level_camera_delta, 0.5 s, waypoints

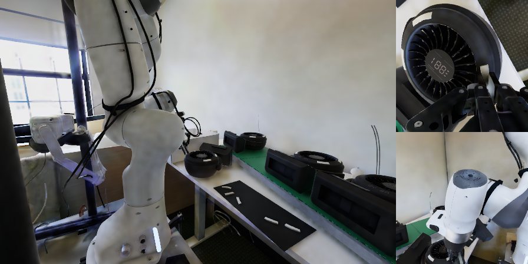R -61 265 804, 45 89 0, -89 45 -2, 11. Camera 381, 0 20 98, 100 -1 0

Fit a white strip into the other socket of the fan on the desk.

R503512496500501500489
